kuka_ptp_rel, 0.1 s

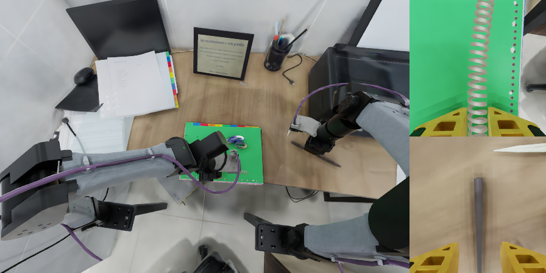R joints -12 105 71 -57 0 -76, 312 -379 53, -2 0 -100, 90 -43 -2, 30. L joints -58 112 67 -23 14 22, 193 -72 28, 0 -45 -89, -99 -12 6, 12. Camera 96 -63 628, 34 9 -94, 12 -99 -5

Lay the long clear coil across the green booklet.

R: GRIP(30.1)
L: PTP_REL {A1 0.00, A2 0.00, A3 -0.03, A4 0.09, A5 -0.01, A6 0.00}
L: GRIP(0.0)
